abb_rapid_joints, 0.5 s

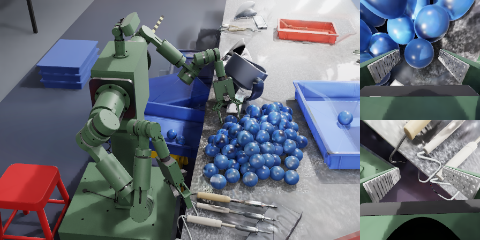R joints 137 -68 67 137 56 -145 -158, 314 -444 38, 30 -2 -95, 61 -77 21, 85. L joints -139 -90 146 -102 -37 105 5, 494 129 36, 26 -24 -94, -95 -26 -19, 84. Camera 410 -1499 1141, -9 82 -56, 99 10 0
T_ROB_R: MoveAbsJ [136.7,-67.7,67.4,137.2,56.3,-145.3,-158.2], vmax, fine, tool0;
T_ROB_R: g_MoveTo 85.2;
T_ROB_L: MoveAbsJ [-138.5,-90.0,145.7,-101.9,-36.7,105.5,5.4], vmax, fine, tool0;
T_ROB_L: g_MoveTo 84.2;

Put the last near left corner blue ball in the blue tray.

T_ROB_L: MoveAbsJ [-137.2,-91.1,144.8,-101.2,-34.8,105.7,6.7], vmax, fine, tool0;
T_ROB_L: g_MoveTo 80.0;
